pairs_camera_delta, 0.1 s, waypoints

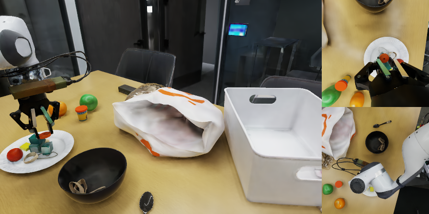R -381 84 669, 9 94 34, -71 30 -64, 35. Camera 447, -3 -89 -45

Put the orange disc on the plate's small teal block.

position x=-4 y=+16 z=+12 rotation rx=+0.0 ry=-2.3 rz=-0.7 grip=-34
